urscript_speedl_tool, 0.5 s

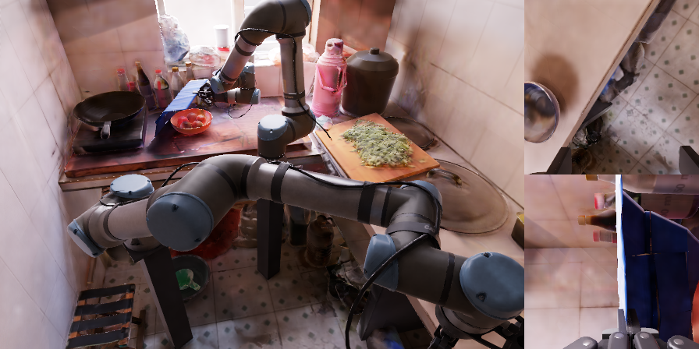R -330 672 1509, -98 4 22, 4 100 0, 3. L 366 640 316, 25 93 25, -65 35 -67, 88. Camera 846, 0 62 79, 100 0 0

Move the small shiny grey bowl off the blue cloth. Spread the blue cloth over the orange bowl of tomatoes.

speedl(in_tool([0.006, 0.029, -0.044, -0.04, 0.00, -0.01]), a=5) # right
rq_move(254) # right
speedl(in_tool([0.000, 0.000, 0.000, 0.00, 0.00, 0.00]), a=5) # left
rq_move(1) # left
